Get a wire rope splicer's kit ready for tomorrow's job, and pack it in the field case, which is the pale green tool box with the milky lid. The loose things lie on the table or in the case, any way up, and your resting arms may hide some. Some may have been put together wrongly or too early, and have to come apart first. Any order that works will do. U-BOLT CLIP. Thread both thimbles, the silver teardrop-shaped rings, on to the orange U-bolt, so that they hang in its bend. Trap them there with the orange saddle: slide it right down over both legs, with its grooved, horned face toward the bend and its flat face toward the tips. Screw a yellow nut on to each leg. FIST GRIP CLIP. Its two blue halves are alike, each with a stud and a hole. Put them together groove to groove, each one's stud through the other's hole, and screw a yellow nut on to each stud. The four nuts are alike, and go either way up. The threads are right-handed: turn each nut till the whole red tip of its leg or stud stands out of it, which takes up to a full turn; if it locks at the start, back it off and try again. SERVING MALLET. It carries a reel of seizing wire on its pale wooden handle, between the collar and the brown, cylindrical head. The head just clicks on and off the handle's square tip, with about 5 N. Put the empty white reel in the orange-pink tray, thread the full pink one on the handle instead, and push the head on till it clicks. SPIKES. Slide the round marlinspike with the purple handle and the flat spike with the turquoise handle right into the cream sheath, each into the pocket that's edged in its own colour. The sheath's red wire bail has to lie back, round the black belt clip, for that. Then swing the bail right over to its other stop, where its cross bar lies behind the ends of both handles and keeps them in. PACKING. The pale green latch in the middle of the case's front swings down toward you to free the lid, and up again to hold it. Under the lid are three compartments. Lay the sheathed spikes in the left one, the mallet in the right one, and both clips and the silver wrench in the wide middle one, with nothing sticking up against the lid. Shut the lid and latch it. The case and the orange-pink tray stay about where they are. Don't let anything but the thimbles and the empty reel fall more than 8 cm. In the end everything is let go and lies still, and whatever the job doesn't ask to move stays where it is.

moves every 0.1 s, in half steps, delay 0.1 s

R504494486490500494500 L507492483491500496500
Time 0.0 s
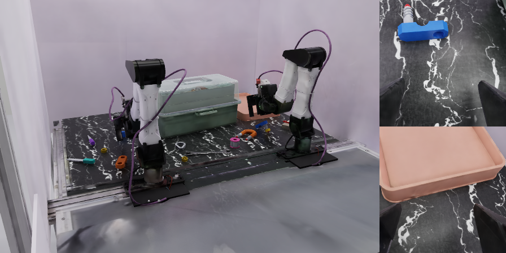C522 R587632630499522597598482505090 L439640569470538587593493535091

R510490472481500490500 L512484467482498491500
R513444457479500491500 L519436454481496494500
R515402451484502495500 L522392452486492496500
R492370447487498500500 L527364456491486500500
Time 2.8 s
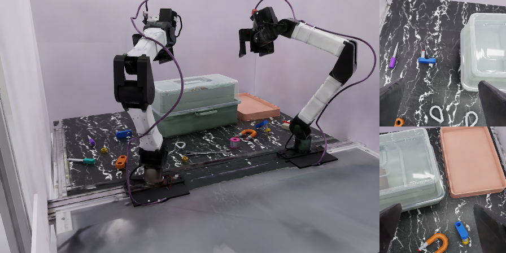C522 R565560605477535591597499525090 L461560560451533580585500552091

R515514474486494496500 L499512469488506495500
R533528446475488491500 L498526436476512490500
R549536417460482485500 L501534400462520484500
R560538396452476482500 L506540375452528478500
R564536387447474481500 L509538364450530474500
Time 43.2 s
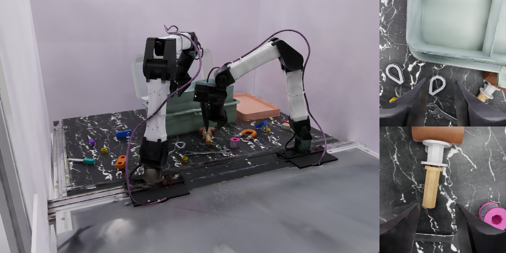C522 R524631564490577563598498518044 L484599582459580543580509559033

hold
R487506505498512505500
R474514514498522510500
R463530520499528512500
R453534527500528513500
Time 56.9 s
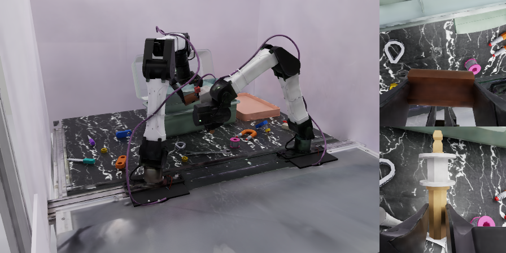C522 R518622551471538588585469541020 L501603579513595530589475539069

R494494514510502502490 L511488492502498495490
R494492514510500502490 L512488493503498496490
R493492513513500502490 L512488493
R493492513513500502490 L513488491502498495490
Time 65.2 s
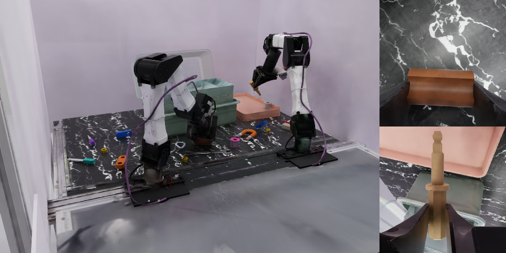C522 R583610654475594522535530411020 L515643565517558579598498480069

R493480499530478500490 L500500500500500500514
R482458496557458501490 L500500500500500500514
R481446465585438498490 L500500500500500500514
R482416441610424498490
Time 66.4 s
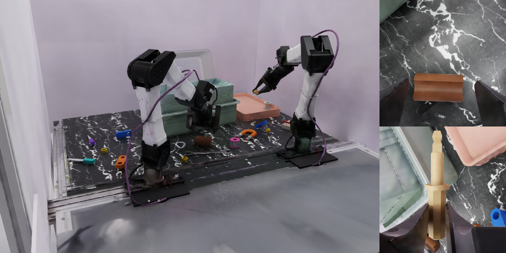C522 R579610627447562558571569491020 L517631567517562577598499479082

R490480464576452498490 L542488473457514516492
R489488454583446499490 L558492460443518521492
R490500439587442497490 L579492458434522526489
R489504433589438498490 L586494450430524526495
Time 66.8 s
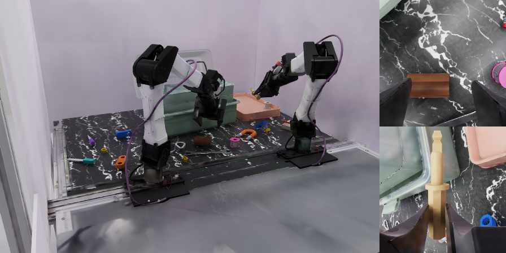C522 R578612620436548560570568521020 L524626568517573566596501474074

R489508429589436498490 L591504441425524529493
R490514422592434499490 L592514431420524533500
R491514423585440498490 L579532426428520531500
R491510428579444499490 L560544425438516528500
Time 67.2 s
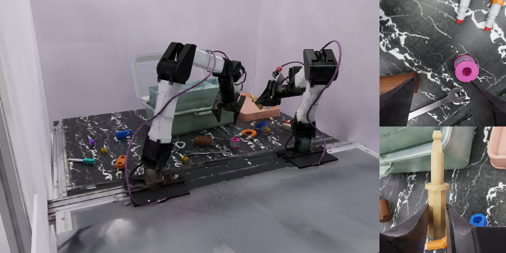C522 R577619607418527551557553563020 L546624568516591537591501459066

R492496447565456499490 L519548429453510523500
R495492464552468500490 L497540447470504516500
R497490477534480500490 L490520464482500509500
R498496483522488499490 L495508473489500506500
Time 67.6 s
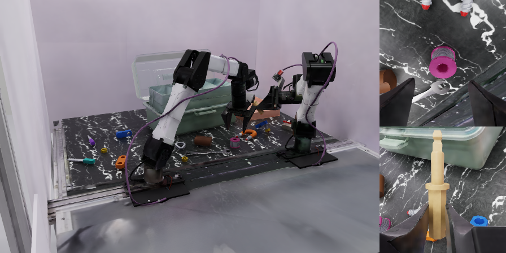C522 R576618601410516542545536582020 L549631562510597522589501454066

R501498488513492500490 L497508477491500505500
R502500490509496500490 L497506477491500505500
R502502492507498501490 L498506479494500506500
R502502492 L498506479494500506500
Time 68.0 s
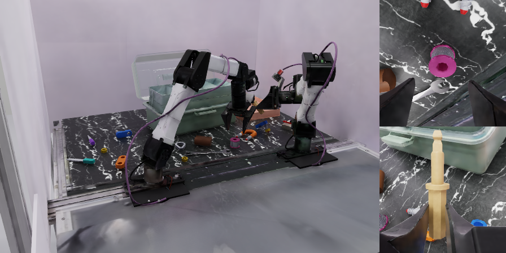C522 R576618601409515540542533584020 L549631562509597521589501454066

R502502492 L497506481494498506500
R502502495 L497506486495498503500
R499498498 L499506489
L500506496
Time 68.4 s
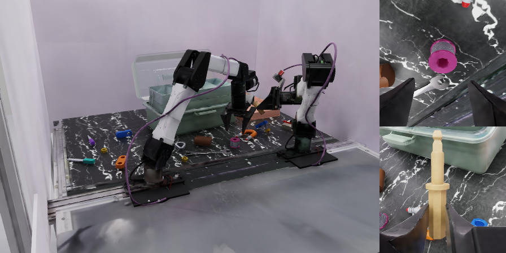C522 R576618600409514540542531585020 L548631560508598519589502455066

L499504498
hold
hold
L505520509502500499500
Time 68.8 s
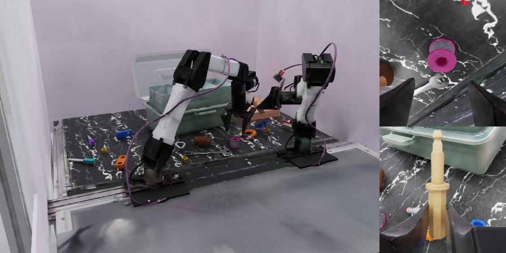C522 R576618600409513540542530586020 L548631560508598518589501455066

L510538515504500498500
L510554519
L510562524
L509556522504500495500
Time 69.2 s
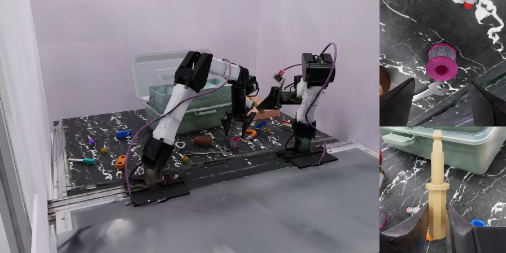C522 R576618600409513540542530586020 L548638560506598517589502455066

L509548522506500494500
L510534519506502494500
L507526517504502495500
L509512513504502495500
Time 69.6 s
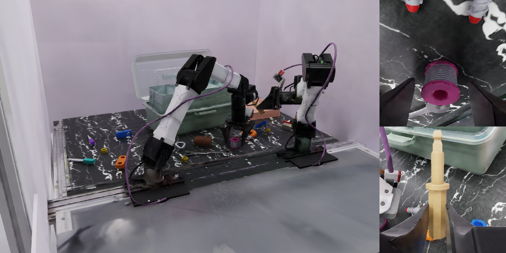C522 R576618600409513540542531585020 L548646560505599516589502455066

L509504509
L509500509
L506498508
L506498511
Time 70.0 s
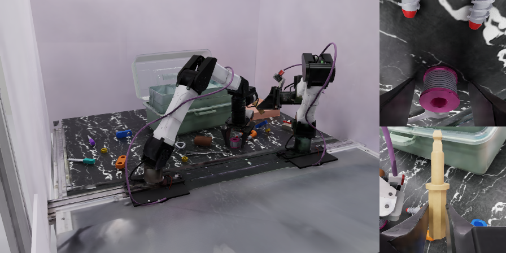C522 R576618600409513540542531585020 L548647560506599516589502455066

L506498511
L506498511
L504498512
L506498511504500498460
L506498511504502498460
L504498507504502498460
L500498504502500499462
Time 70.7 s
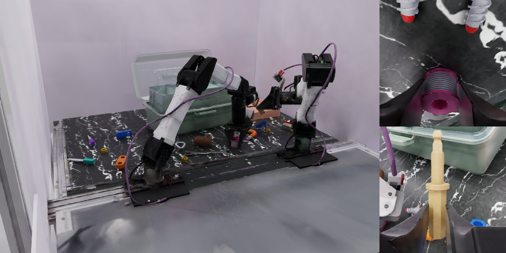C522 R576618600409513540542531585020 L549647561507598517589501455039

L498498501501500502462
L497498499501500502462
L496498497
L496498497
L496498497
hold
L497498499
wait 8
L507456501501504493490
L518412504504508486490
L516372512508522460490
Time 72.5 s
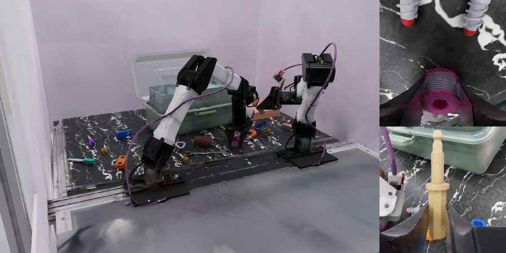C522 R576618600409514540542531585020 L548647560506599516589502454040

L516336526514532429490
R483506473500486500490 L493310533518536407490
R466512444501472497490 L472304545520536397490
R446506415509456495490 L468318551522536396490
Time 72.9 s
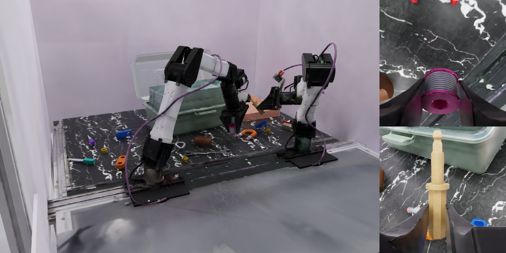C522 R576619599409514538541532586020 L543624563538591518581477446040

R431498396518442495490 L473334546521538398490
R426494386522436495490 L492372536518536414490
R424496382523434497490 L507396526517532425490
R433494395520442499490 L529436512513526448490
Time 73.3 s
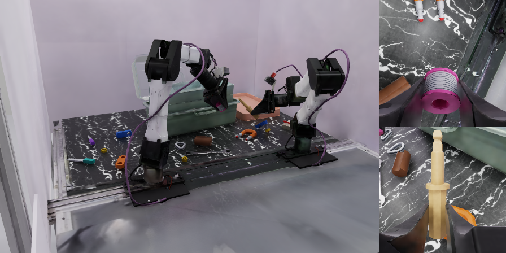C522 R566619585402516515519524595020 L535608570567571519565454440040

R444494412518450500490 L539464502510520463490
R466496444512468501490 L538472500509516475490
R479500466509480500490 L529476503510512481490
R491500487506490499490 L522476507509510484490
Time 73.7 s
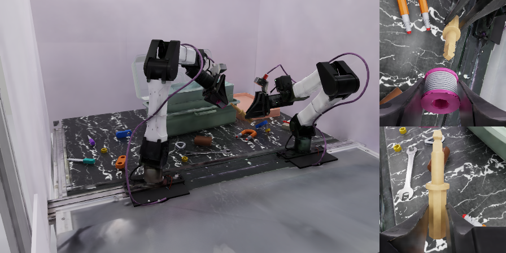C522 R557618571402516490493517598020 L537605571577562515555447436040

R494500494504496500490 L521478505509508486490
R496500497 L520478503509508486490
R497498499 L518480504509508486490
R496498497 L515482503507508487490
